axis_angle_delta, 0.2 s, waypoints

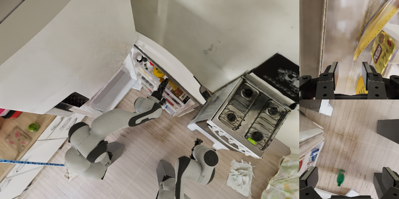R 337 -293 315, 3 1 -100, -100 0 -3, 85. L 705 24 285, 97 -19 -14, -16 -13 -98, 32. Camera 339 8 1475, 17 7 -98, 36 -93 0

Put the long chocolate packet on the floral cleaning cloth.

left position: -2.1 0.2 0.2; rotation: 0.88 0.05 -0.48 2.3; gripper: 4.2
